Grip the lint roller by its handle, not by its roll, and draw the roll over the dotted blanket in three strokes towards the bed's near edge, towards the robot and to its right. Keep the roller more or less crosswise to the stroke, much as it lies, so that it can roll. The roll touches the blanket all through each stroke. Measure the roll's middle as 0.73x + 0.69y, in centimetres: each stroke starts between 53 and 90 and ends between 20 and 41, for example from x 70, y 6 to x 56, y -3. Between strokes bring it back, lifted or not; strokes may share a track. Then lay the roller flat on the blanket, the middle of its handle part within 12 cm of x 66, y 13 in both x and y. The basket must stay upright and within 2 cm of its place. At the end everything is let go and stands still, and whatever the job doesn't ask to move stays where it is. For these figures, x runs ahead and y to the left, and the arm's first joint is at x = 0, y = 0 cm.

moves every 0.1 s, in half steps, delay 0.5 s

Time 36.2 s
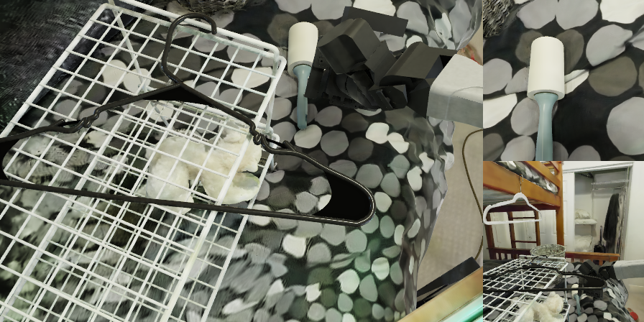C566 R541666359492572569598520491074

done
